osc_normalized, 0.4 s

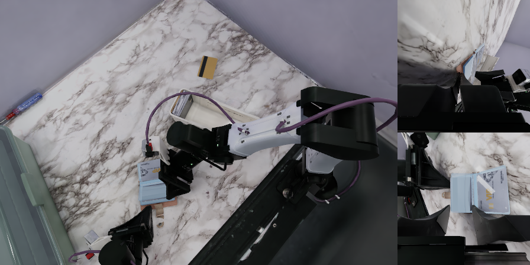R 262 9 38, 20 82 -54, 68 -51 -53, 55. L 259 103 19, 64 -45 -62, 51 -35 79, 0. Camera 149 3 752, 21 -22 -95, -72 -69 0

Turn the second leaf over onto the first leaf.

[0.000, -0.001, -0.001, -0.006, -0.004, -0.009, -0.17, 0.053, -0.033, -0.008, 0.002, -0.005, 0.000, 0.99]
